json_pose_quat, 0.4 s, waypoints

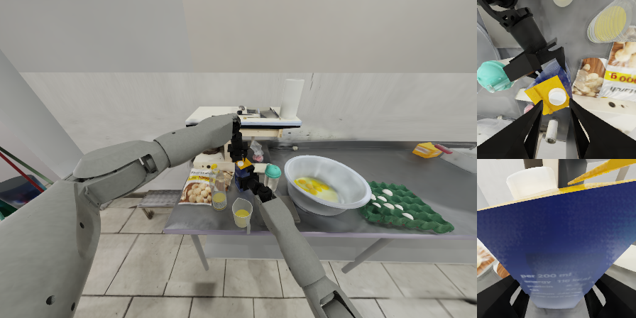R 752 29 99, 87 45 -20, 46 -89 0, 66. L 743 50 224, 7 -15 -99, 1 99 -15, 43. Base. Camera 154 60 644, 82 0 -57, 0 -100 0
{"right": {"position": [0.752, 0.029, 0.099], "rotation": [0.147, -0.752, -0.182, -0.617], "gripper": 0.066}, "left": {"position": [0.743, 0.050, 0.224], "rotation": [0.035, 0.002, 0.997, -0.075], "gripper": 0.043}, "base": [0.000, 0.000, 0.000]}

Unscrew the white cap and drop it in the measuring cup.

{"right": {"rotation": [0.147, -0.752, -0.181, -0.617], "gripper": 0.025}, "left": {"position": [0.749, 0.049, 0.219], "rotation": [0.039, 0.001, 0.996, -0.075], "gripper": 0.042}}
